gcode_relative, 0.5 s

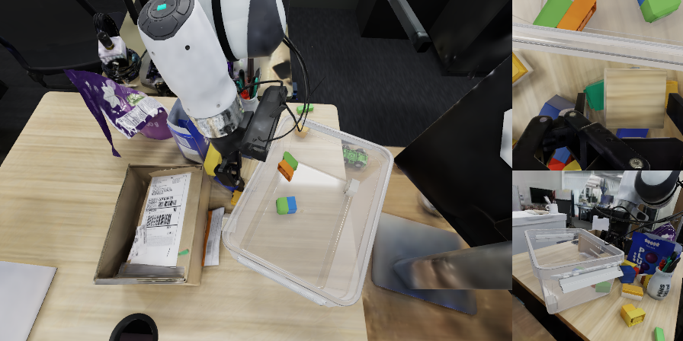R 500 177 70, 7 23 -97, 95 -32 -1, 79. Camera 753 194 554, -46 1 -89, 1 100 1

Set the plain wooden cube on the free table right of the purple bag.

G91 G1 X-0.4 Y-0.7 Z0.3
